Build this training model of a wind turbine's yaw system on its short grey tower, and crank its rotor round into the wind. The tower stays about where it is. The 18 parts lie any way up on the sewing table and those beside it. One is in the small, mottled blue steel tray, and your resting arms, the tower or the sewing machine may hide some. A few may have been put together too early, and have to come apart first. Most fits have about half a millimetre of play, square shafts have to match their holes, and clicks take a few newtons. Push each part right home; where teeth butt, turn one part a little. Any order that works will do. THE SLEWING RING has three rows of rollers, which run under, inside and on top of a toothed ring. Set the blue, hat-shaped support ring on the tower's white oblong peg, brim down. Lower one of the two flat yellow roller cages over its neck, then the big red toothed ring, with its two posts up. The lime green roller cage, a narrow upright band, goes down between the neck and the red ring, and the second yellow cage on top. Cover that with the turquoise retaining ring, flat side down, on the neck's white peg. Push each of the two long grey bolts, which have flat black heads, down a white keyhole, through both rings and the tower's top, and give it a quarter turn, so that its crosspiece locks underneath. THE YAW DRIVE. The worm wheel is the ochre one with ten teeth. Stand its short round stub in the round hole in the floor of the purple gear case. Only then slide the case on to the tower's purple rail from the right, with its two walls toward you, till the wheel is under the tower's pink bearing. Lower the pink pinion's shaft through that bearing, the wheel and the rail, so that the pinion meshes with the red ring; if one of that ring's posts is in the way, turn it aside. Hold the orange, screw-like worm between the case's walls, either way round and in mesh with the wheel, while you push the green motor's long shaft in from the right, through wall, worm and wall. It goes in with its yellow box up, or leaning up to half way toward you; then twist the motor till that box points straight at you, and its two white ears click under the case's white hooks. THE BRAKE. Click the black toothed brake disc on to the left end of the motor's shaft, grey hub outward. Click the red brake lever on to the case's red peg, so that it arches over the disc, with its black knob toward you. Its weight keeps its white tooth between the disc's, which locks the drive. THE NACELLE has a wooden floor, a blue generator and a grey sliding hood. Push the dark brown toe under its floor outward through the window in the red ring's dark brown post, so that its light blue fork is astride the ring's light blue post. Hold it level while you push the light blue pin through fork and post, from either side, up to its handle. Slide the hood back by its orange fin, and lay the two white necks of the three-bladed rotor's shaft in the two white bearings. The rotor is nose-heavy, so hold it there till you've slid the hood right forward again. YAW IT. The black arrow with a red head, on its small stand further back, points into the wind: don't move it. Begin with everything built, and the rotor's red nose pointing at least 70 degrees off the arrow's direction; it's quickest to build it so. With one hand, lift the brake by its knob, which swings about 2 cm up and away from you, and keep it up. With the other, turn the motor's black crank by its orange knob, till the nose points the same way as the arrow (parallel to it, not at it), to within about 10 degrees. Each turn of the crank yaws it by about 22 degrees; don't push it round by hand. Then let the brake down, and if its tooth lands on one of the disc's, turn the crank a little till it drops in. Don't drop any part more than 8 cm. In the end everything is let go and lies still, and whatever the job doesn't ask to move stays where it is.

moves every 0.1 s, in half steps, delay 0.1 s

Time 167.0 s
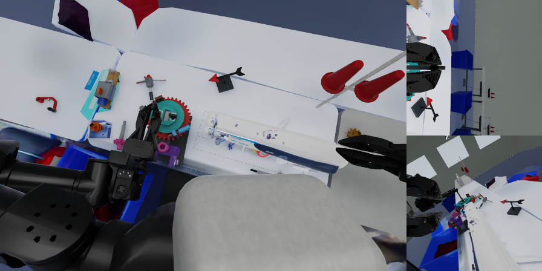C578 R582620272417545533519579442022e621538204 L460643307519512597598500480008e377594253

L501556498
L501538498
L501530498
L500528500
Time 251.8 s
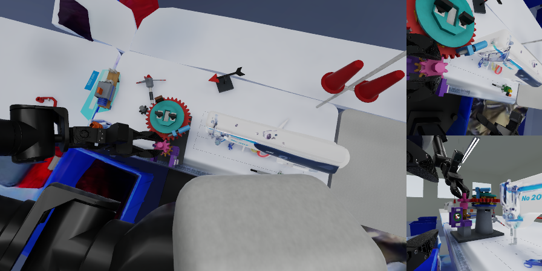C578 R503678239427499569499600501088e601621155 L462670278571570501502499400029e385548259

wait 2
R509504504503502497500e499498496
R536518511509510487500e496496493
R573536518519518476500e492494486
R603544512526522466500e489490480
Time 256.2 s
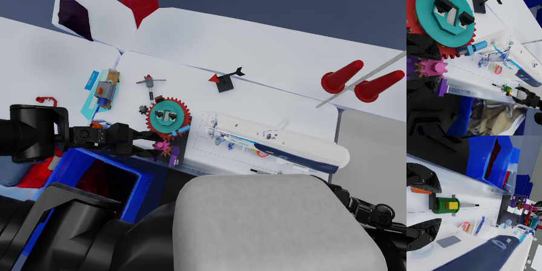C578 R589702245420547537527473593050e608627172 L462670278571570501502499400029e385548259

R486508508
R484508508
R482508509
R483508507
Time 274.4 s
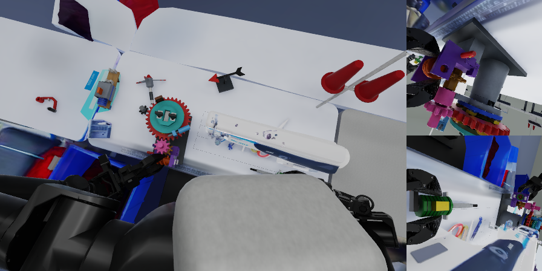C578 R576704251418546535527477594038e606628172 L461690270582531549507410544040e374591246

R422446471481486515490e547436490
R436464469485488512490e532456496
R468486482491494505490e514480498
R490496492
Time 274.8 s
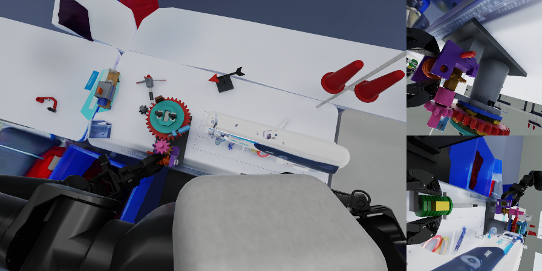C578 R565695247413542524521489597038e614618170 L461690270582531549507410544040e374591246

hold
hold
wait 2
R495500503e499504502
R474502511499500502490e497508505
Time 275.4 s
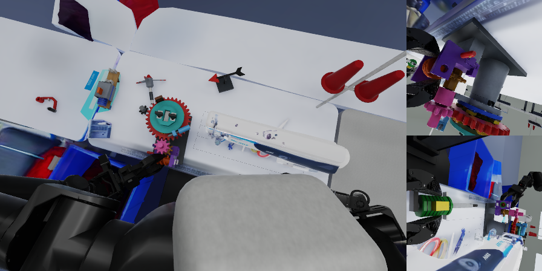C578 R564695247413543523521490597038e615617169 L461690270582531549507410544040e374591246

R445504521495500503490e494514510
R416504526495498503490e493518514
R395500532495496503490e493522519
R378496532495496503490e491526521
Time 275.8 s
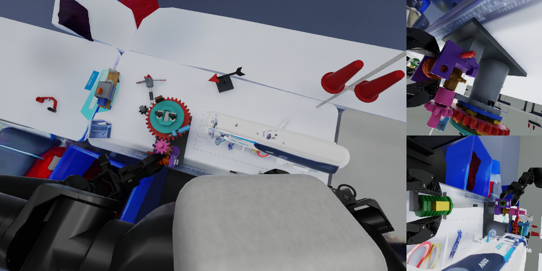C578 R553697251412543521521495598038e614620171 L461690270582531549507410544040e374591246

R369490531496496501490e490526523
R368484525498496499490e490526525
R371478522499496498490e491524527
R380470517501496498490e491524529
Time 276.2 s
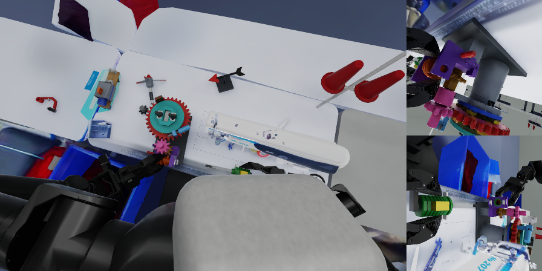C578 R528697257413546519520499598038e612624176 L461690270582531549507410544040e374591246

R393468512505496495490e493520527
R409466508507496494490e492518525
R426466503505498497490e493514520
R447472504505498497490e496510516
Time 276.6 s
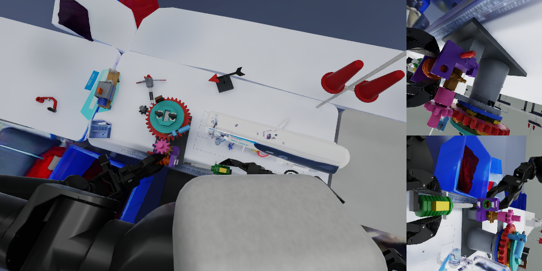C578 R509692259415550519519496598038e611628180 L461690270582531549507410544040e374591246

R467482500e497506511
R484488502e499504504
R496496501
hold
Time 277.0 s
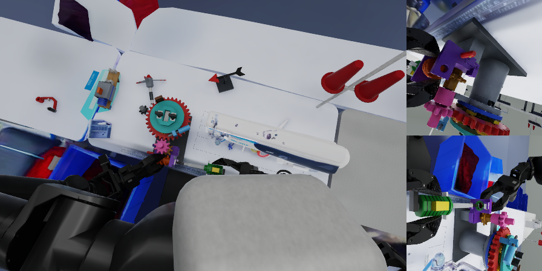C578 R504689259416550519518494598038e610629182 L461690270582531549507410544040e374591246

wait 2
R486498502
R478498504
R472496503
R482496503
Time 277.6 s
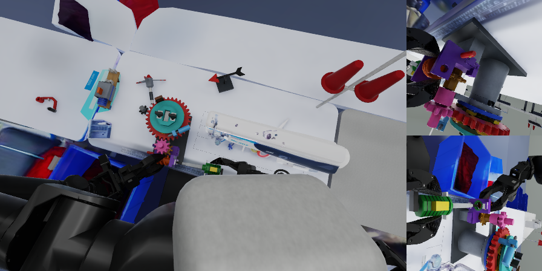C578 R502689260416550519518494598038e609631183 L461690270582531549507410544040e374591246

R482496503
R482500503
R480498501
R482498501
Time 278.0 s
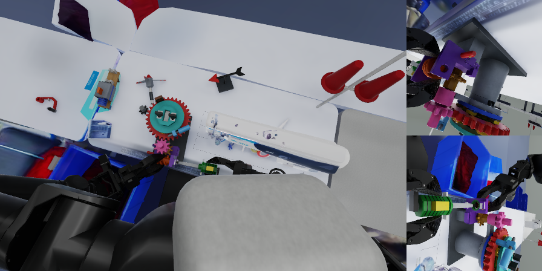C578 R498689261416550519518494598038e607633184 L461690270582531549507410544040e374591246

R484498502
R488498501
R490498501
R490498501
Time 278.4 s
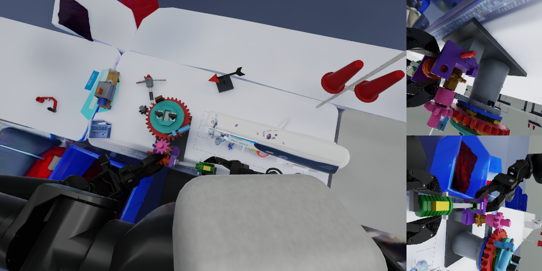C578 R496689261416550519518494598038e605635184 L461690270582531549507410544040e374591246

R488498503
R488498503
R490500501
R492500500
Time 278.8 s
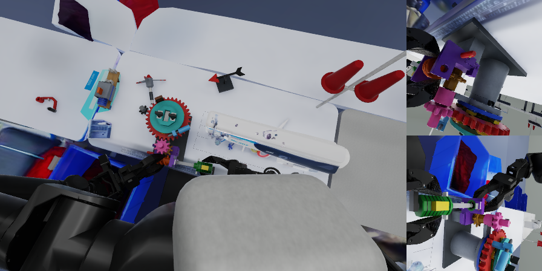C578 R494689261416550519518494598038e604636185 L461690270582531549507410544040e374591246

R492500500
R492500502
R490500501
R490500503
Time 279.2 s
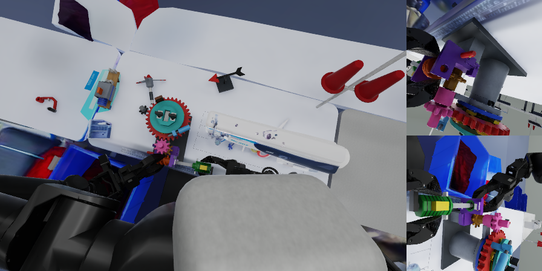C578 R493689261416550519518494598038e603637185 L461690270582531549507410544040e374591246

R492500502
R492500502
R492502500
R492502500
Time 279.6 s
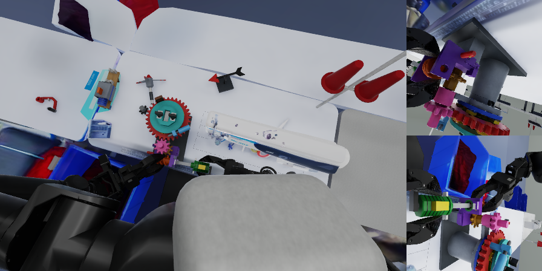C578 R491689262416550519518494598038e602637186 L461690270582531549507410544040e374591246

R494500500
hold
hold
hold
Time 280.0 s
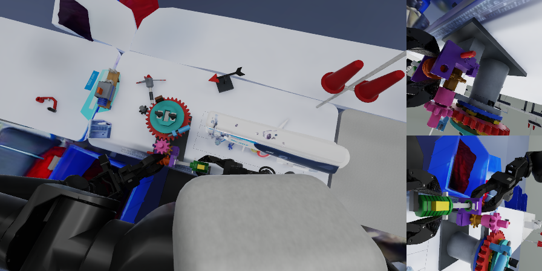C578 R491689262416550519518494598038e601638186 L461690270582531549507410544040e374591246

R494500500
R492500500
R492500500
R492500500
R492500500
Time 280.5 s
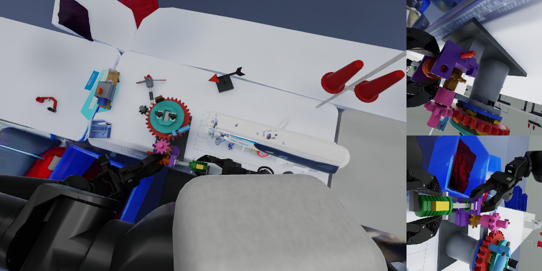C578 R489689262416550519518494598038e601638187 L461690270582531549507410544040e374591246

R492500500
R494500500
R492500500
R492500502
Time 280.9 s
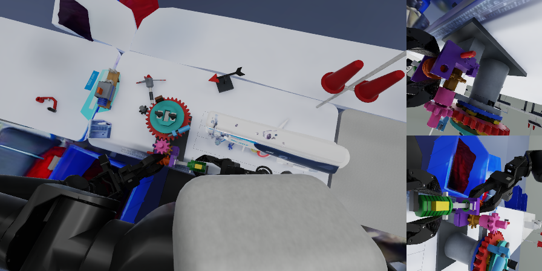C578 R488689262416550519518493598038e600639187 L461690270582531549507410544040e374591246

R492500500
R494500502
R494500502
R494500500
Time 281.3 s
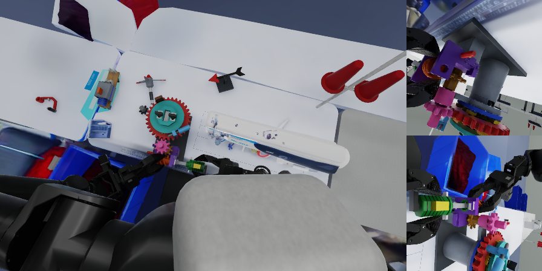C578 R487689263416550519518494598038e599640188 L461690270582531549507410544040e374591246

R496500499
hold
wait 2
R494500500
R490500501
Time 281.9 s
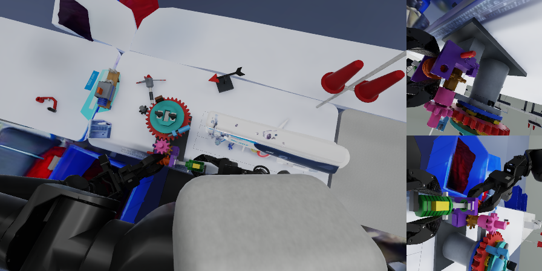C578 R486689263416550519518494598038e598640188 L461690270582531549507410544040e374591246

R488500501
R488500501
R490500501
R492500500
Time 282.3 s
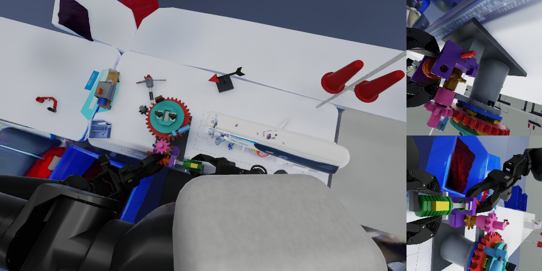C578 R484689263416550519518494598038e597641189 L461690270582531549507410544040e374591246

R492500500
R492500500
R492500500
R492500500
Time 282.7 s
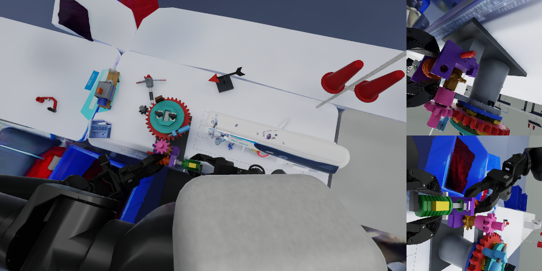C578 R483689263416550519518494598038e596642189 L461690270582531549507410544040e374591246

R492500500
R492500500
R492500500
R492500500
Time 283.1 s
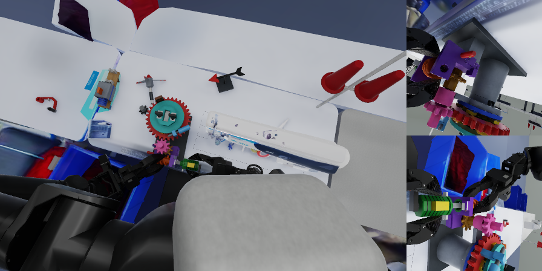C578 R481689264416550519518494598038e595643190 L461690270582531549507410544040e374591246

R492500500
R494500502
hold
hold
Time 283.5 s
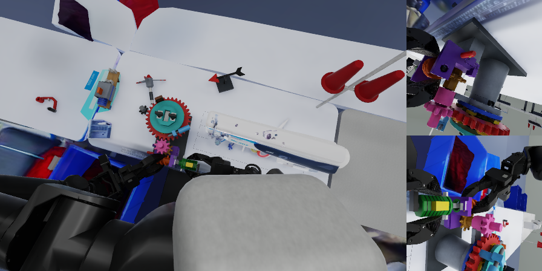C578 R480689264416550519518494598038e594643190 L461690270582531549507410544040e374591246

hold
hold
L500500500500500500514
L500500500500500500509
L500500500500500500507
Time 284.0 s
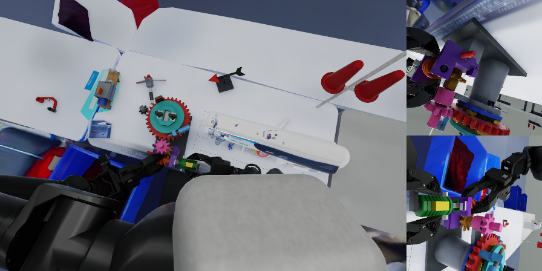C578 R480689264416550519518494598038e594643190 L461690270582531549507410544044e374591246

hold
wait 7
R494500500
R488500501
R486500502
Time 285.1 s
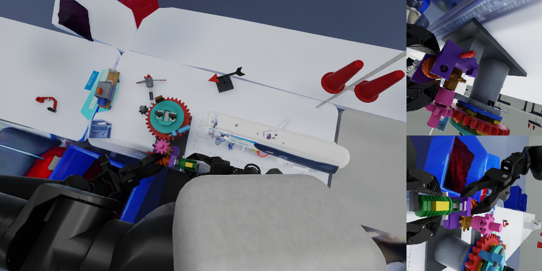C578 R479689264416550519518494598038e593644190 L461690270582531549507410544048e374591246

R486500504
R488500503
R488500503
R490500501
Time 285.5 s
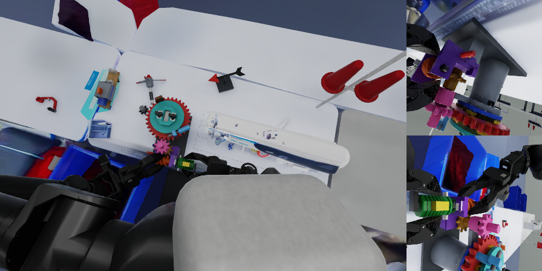C578 R477689265416550519518494598038e591645191 L461690270582531549507410544048e374591246

R492500500
R496500501
R494500502
R492500502
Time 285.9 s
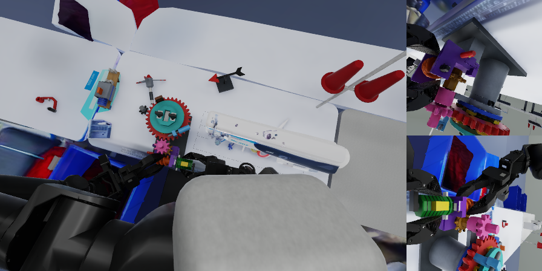C578 R475689265416550519518494598038e590645192 L461690270582531549507410544048e374591246

R492500502
R492500502
R492500500
R492500500
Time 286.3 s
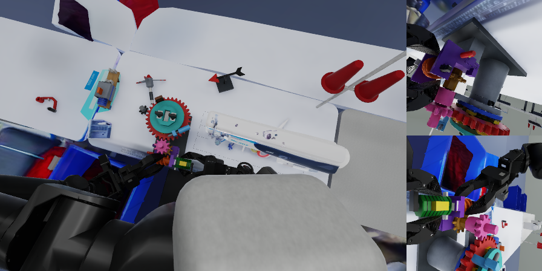C578 R474689265416550519518494598038e589646193 L461690270582531549507410544048e374591246

R496500501
R494500502
R492500502
R492500500
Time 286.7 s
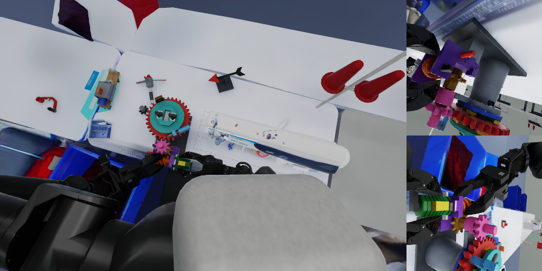C578 R473689265416550519518494598038e588646193 L461690270582531549507410544048e374591246

R496500499
R496500499
R496500499
R496500499
R496500499
R496500499
R496500499
R496500499
R496500499
R496500499
R496500499
R496500499
R496500499
R496500499
R496500499 L486498495e499492502
R496500499 L455486485e498472507
R496500501 L412472472e497446513
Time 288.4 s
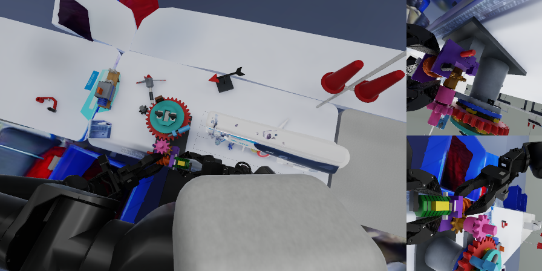C578 R472689265416550519518494598038e588647193 L460689270582530549506410543048e374589247

R496500499 L380456462e500426523
L366442463e506418531
L370432464e514418538
L386428475e519426540
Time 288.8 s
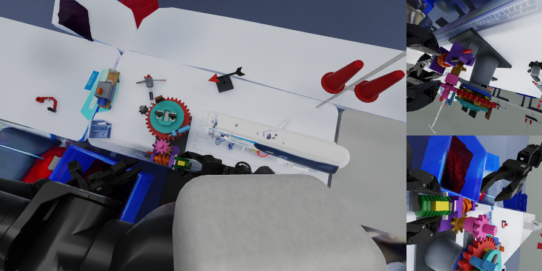C578 R472689265416550519518494598038e588647193 L437678264582529550505410543048e375576251

L410438480e519442534
L445460488e514464523
L478484494e507484511
L495496495
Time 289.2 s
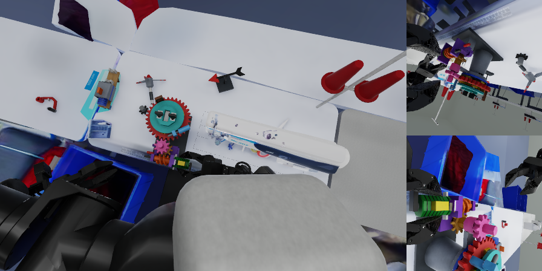C578 R472689265416550519518494598038e588647193 L422667262582530549507410543048e378566256

L497500497
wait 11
R498500501
hold
R498500501514500498490
R498500501528500497490
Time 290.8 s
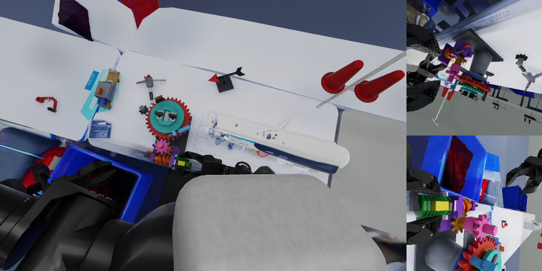C578 R472689265416550519518492598038e588646193 L422667262582531549507410544048e378566257

R498500499534500495490
R498500499533502493490
R498500499520502497490
hold
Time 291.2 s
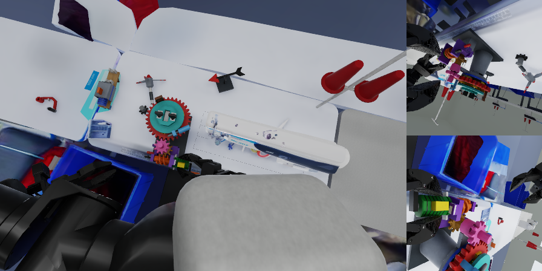C578 R472689265418548530517471594038e591645190 L422667262582531549507410544048e378566257

hold
hold
hold
R498500501500500500514
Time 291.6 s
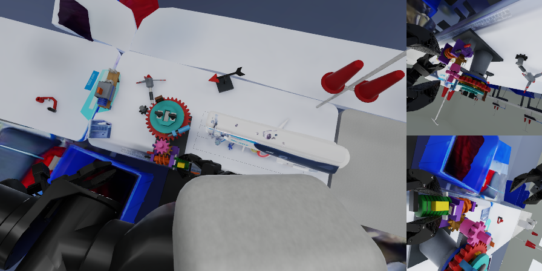C578 R472689265418548531518470594038e591645190 L422667262582531549507410544048e378566257

R498500501500500500509
R498500501500500500507
hold
hold
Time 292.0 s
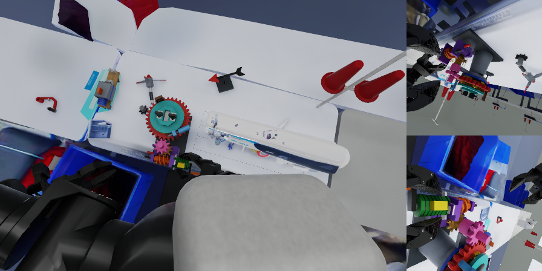C578 R472689265418547531518470594046e591645190 L422667262582531549507410544048e378566257

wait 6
R502498499502498508500
R501496498505494517500
R508504500505494519500
R509506502503496518500
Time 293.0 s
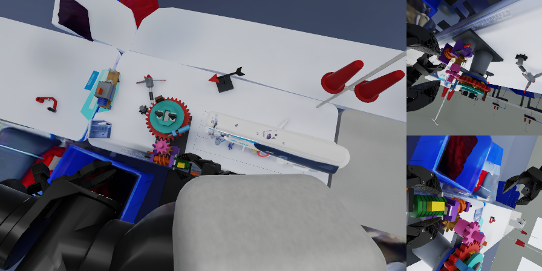C578 R471687265413539529517469593046e592644190 L422667262582531549507410544048e378566257

R507506504501498510478
R507506504501500502478
R503500503500500500483
R502500499500500500487
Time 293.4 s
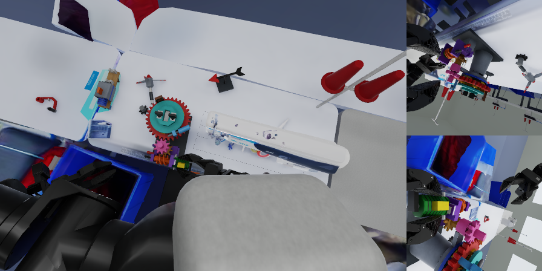C578 R472688265410534528518469593038e593644191 L422667262582531549507410544048e378566257

R500498500500500500487
R500500500500500500487
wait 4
R500498500514500496490
R498498501527500493490
R498500499533500493490
R499500498533500493490
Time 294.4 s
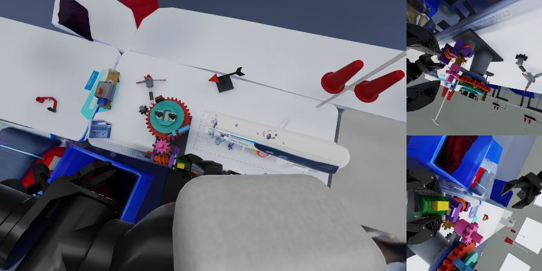C578 R472688265411533532516457589038e594644190 L422667262582531549507410544048e378566257

R499502498531500494490
R499500498532500496490
R499500498532500496490
R499502498531500494490
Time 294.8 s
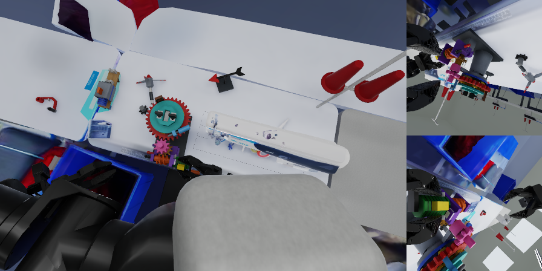C578 R472688265412528540514436576038e594643190 L422667262582531549507410544048e378566257

R498502499531500494490
R498500499532500496490
R500500500534500495490
R500500500533500493490
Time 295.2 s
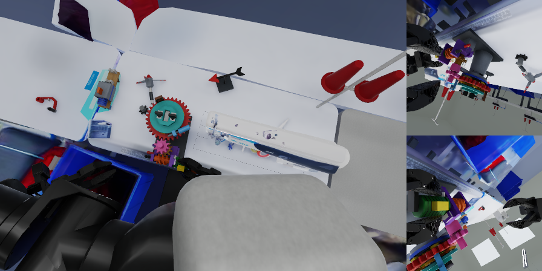C578 R472688264414521546511419558038e594643189 L422667262582531549507410544048e378566257

R498500501531500494490
R498500501532502496490
R498500501534502495490
R498500501531500494490
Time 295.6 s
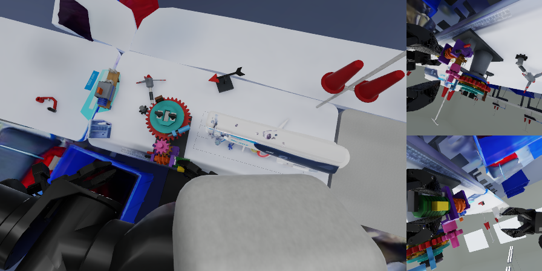C578 R472689264415514550507407537038e594643189 L422667262582531549507410544048e378566257

R499500502531500494490
R499500502533500493490
R498500501534500495490
R499500502532500496490
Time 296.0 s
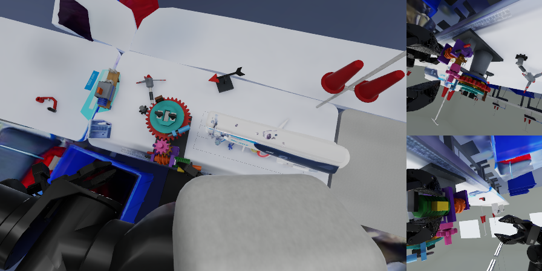C578 R472689264415505552502401514038e592644189 L422667262582531549507410544048e378566257

R497500503524500496490
R497500503518500497490
R499500502516500498490
R499498502514502498490
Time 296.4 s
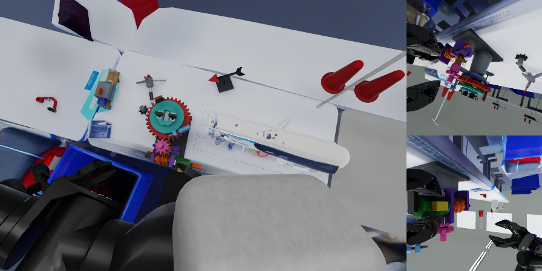C578 R472689264415499552500400498038e590645190 L422667262582531549507410544048e378566257

R499498502508502498490
R499498502
R499498504
R499498504
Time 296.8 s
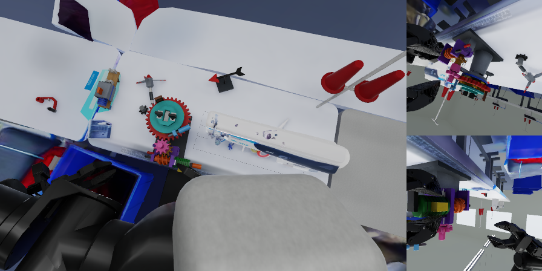C578 R472689264415497553499400493038e590646190 L422667261582531549507410544048e378566257

R499498504
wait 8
R499498502502500499514
R499498502502500499509
R501498502501500502507
hold
